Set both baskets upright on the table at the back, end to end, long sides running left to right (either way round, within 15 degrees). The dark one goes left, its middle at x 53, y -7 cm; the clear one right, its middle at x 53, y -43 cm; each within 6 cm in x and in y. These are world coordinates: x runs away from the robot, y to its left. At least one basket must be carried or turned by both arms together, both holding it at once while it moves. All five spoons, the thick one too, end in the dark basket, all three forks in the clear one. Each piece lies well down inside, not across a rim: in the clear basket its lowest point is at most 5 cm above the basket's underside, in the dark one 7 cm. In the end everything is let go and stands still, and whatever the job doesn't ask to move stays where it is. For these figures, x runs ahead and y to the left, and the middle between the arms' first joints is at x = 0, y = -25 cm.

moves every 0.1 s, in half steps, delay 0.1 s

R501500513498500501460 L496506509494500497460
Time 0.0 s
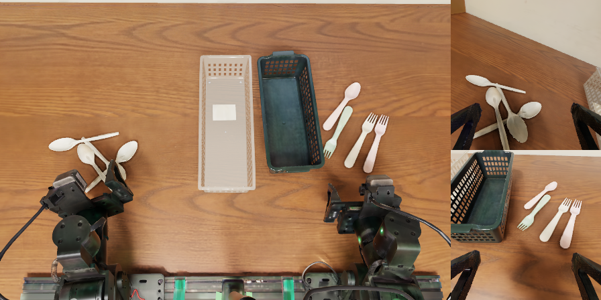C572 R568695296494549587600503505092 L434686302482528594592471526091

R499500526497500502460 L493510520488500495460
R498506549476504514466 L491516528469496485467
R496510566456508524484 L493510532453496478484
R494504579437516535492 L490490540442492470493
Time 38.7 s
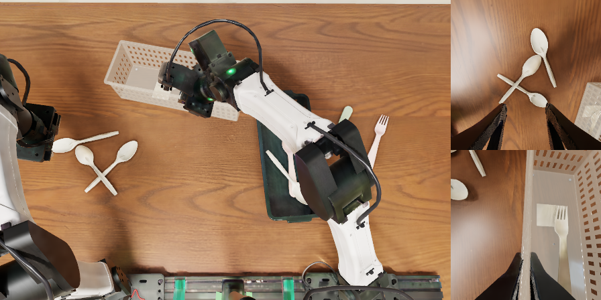C572 R476701350441579515517494598008 L414681313494599512512489599040

R595472543508464518493
R615466525509476516493
R622464517509482516493
R625462501509484516493
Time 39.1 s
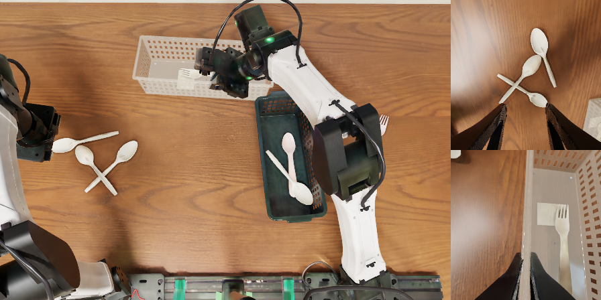C572 R495703359438578507505495600008 L414681313494599512512489599040

R630450491508486514493
R634446489508488514493
R633446492511488515493
R630448494513488516493
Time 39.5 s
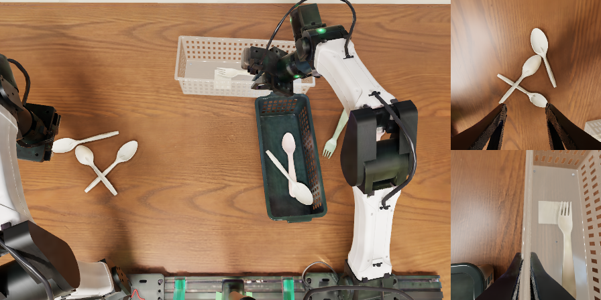C572 R521704360437578504503497600008 L414681313494599512512489599040

R627448493515488515493
R622448496517490514493
R619450504518490513493
R586470514521490513493
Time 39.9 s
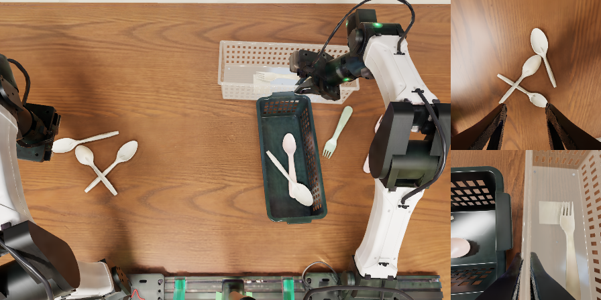C572 R546703356437578502503500600008 L414681313494599512512489599040

R552498519521490513493
R512520509512490514493
R488524507511490515493
R480508505508494514493
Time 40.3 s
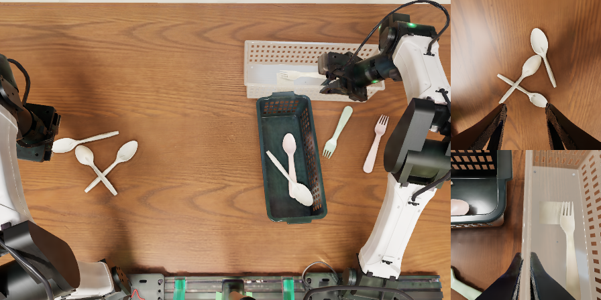C572 R559705358437577505502495600008 L414681313494599512512489599040

R479504500504494511493
R484504495500496509536
R484504495500496509536
R485504494499498510523
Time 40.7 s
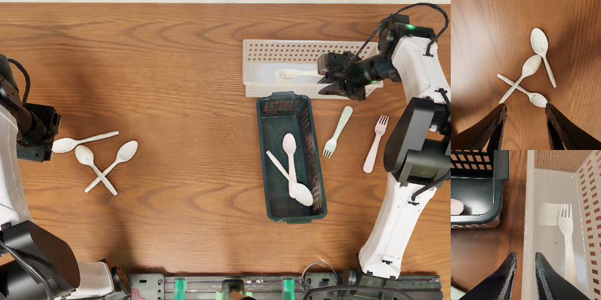C572 R558705359435576507500491600031 L414681313494599512512489599040

R485500497499498510500
R485498497499498510500
R488496500499500507500
R491494500 L514500504500500500512
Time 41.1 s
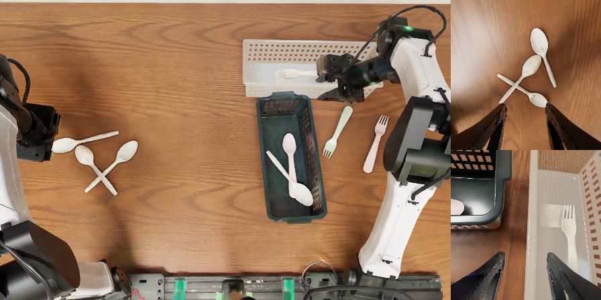C572 R557706358434575506500492600043 L414681313494599512512489599040

R493496499 L529502507500500500512
R495482507 L567504513500508500506
R495466516 L604504522500514500500
R496424518504500500500 L632504527499532503500
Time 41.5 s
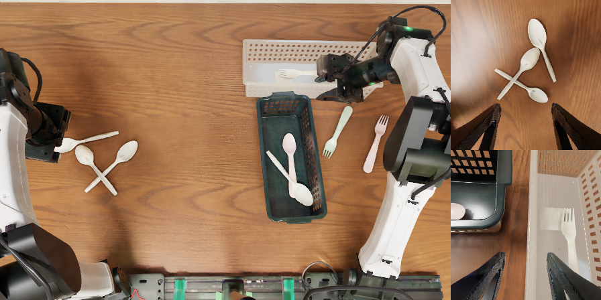C572 R557705358432573505500493600043 L420682315496599512517489598052

R496388514512500500500 L645506529498544505500
R490366490512504498500 L649508529498554508500
R484352468511508496500 L647510530498560508500
R467378420501534486500 L647512537499562510500
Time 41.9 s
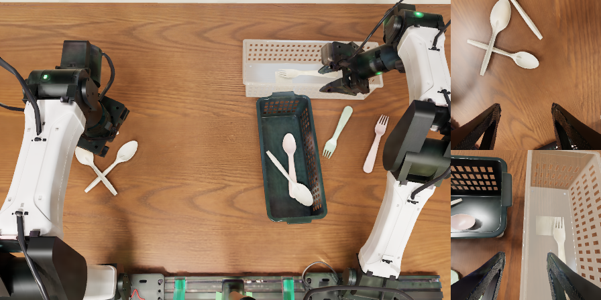C572 R556694358431573505500493600043 L446682318499599512545490589052

R451420376489556476500 L647508546501566511500
R444466346476582474509 L652502550504570511500
R450494345472602474509 L652502550506572510500
R461508348475618480500 L653504548506574510500
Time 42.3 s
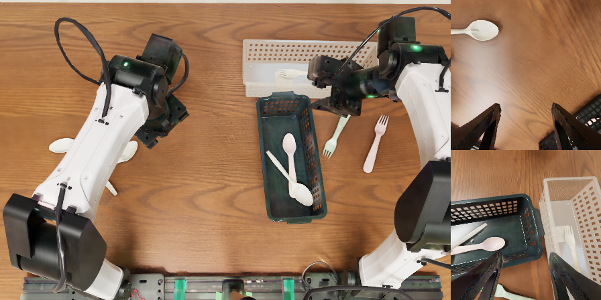C572 R546683339441578521522490597049 L472684324500599511574492567052

R471512354481628486500 L652506543504576511500
R478510363490634494500 L654508542504574511500
R487510374502640499500 L655510539504572511500
R491510381514644508500 L642522537505556509500
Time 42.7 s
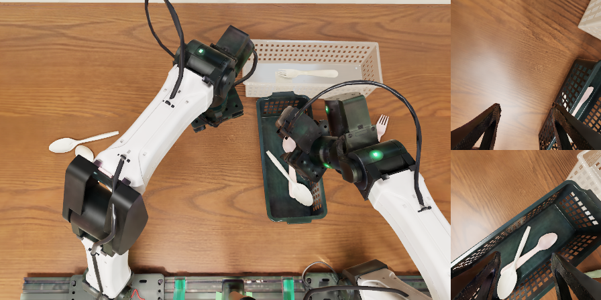C572 R533685310461584537562494578051 L499685330503599512594493533052

R493506385528648514500 L629534533505540509500
R499510391534634515500 L582542523504522507500
R497514396543620520500 L545546516504512507500
R500512431546596520500 L517530509503506505500
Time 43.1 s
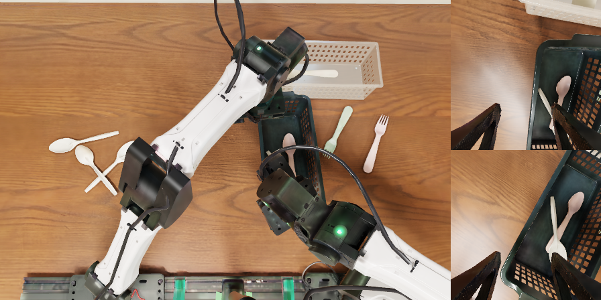C572 R526691288483586548588491547051 L518690334504599512599495513052

R504514466545576523500 L508518509503504505500
R509498500540558526500 L503518505501502506500
R514480524533542523500 L503518505501502506500
R509470529525526516500 L503518505501502506500
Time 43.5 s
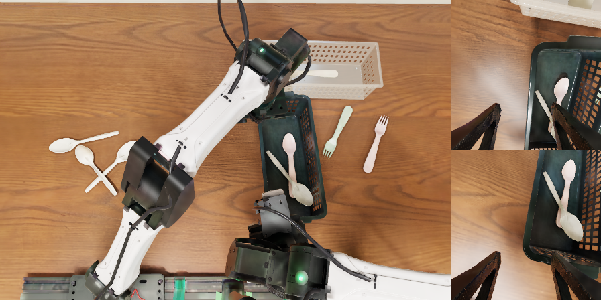C572 R525697279496580560598490519051 L519691335504599513599494512052

R508474523521516509500 L503518505501502506500
R508478518518510504500 L505518504
R508478518518508504500 L506510503
R504480516515506503500 L505502502
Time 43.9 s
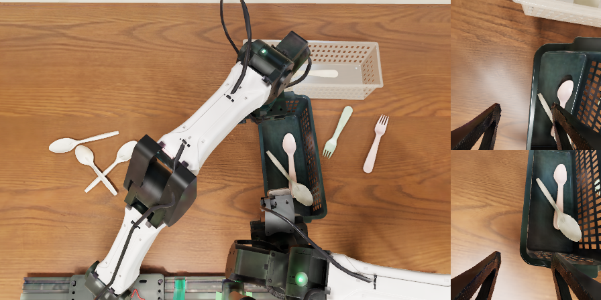C572 R525696280497577564599494512051 L518694335501599512599497512052

R504484511510504501500 L505494502
R502490508507502501500 L504492503
R500492504 L504494503
R499494503 L503494501
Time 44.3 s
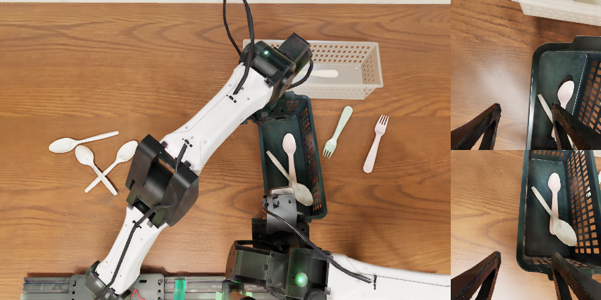C572 R526694282499574568599494509051 L519694335501599513599497511052

L501496502
hold
hold
hold
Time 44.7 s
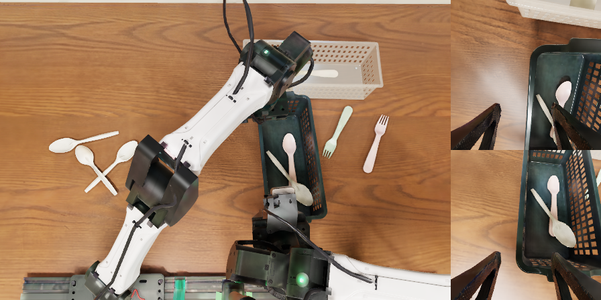C572 R526694282498573568599494509051 L519693335502599514599497511052

hold
R498508508 L501514502500502500500
R495518516498502501500 L503526505
R497534531 L501548506498504501500
R503552542496504493500 L497572502493506504500
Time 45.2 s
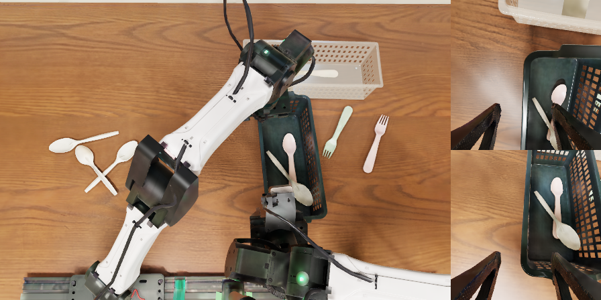C572 R524694284496572569600498508051 L521693337504598517599494510052

R509560541495502487500 L492580498491506508500
R510560534492500486500 L489580497491504508500
R512546521493498488500 L487564493491502505500
R511538512492496491500 L486548492491500505500
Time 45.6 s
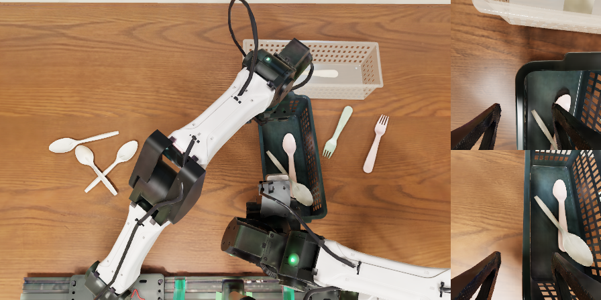C572 R524700291498571570600497505051 L522702339504598517600494507052

R509528504493496492500 L487534489491500505500
R508522502494498494500 L488528491493500504500
R507520501494500494500 L488524491493500504500
R507520501494500497500 L487524489493498504500
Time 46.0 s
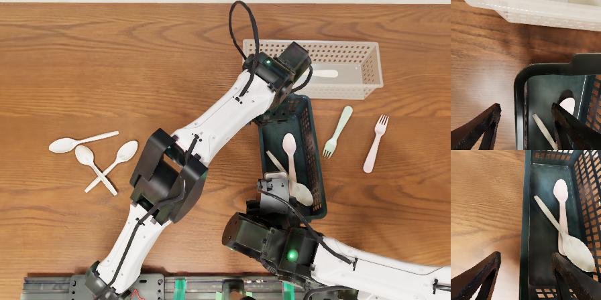C572 R524702292499572570600495507051 L522704339504599516600495507052

R507518501494500497500 L487524489493498504500
R507518501494500497500 L487524489493498504500
R505514497 L491518491495498503500
R503510498 L495510496
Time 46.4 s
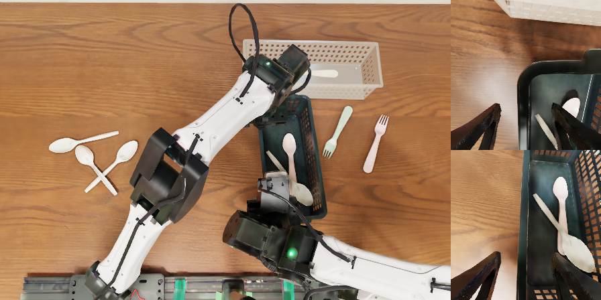C572 R525703292500573568600494507051 L521706338503599515600496507052

R502504499 L496506497
L497504499
hold
hold
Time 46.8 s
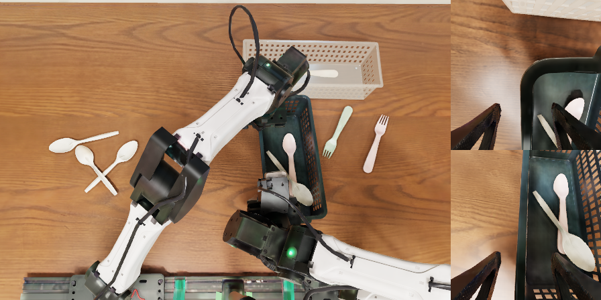C572 R525704292500574568600494507051 L521707337502599514600497507052

hold
R500502500500502500460 L500500500499500498460
R500502500500502500460 L500500500499500498460
R500500500500500500470 L500500500500500500470
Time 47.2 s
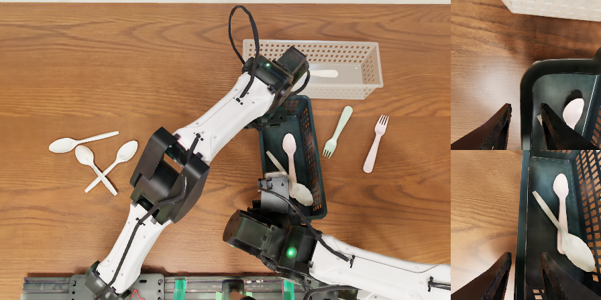C572 R525704292500574567600493507022 L521707337502599514600497507022

R500498500501500502488 L498500501500500500487
R502498499503502501492 L492500502500500504493
R502498499503502501492 L491500500501500506493
R503498501503502501492 L492500502501500506493
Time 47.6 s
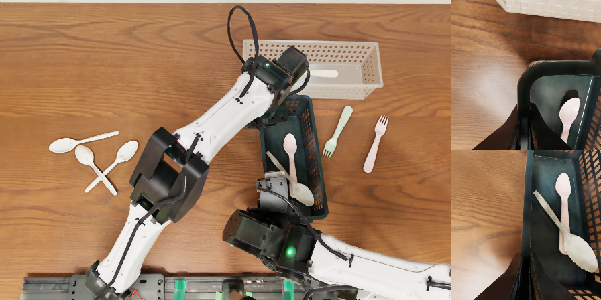C572 R525704292500574567599493508009 L522707338505599513600494507008

R497484506 L496486509
R491472512 L501472513
R472458499503494501492 L469458501502492503493
R458446487502486499492 L442448487503484498493
R438452480504474500492 L396450473505472497493
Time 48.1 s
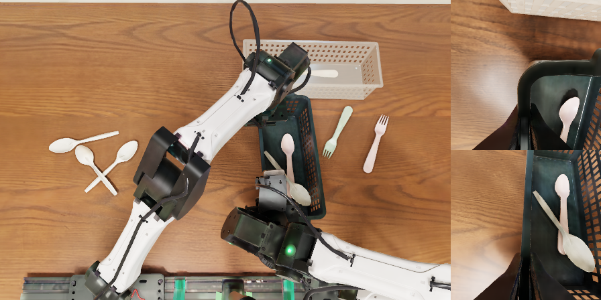C572 R523702291498576565600495509009 L520706337502599510600498508008

R427462479510466501492 L364454470508462498494
R428472494512460498492 L352460477511456499494
R433478508511454496492 L345466486509450500494
R439480534511448491492 L344470500509444500494
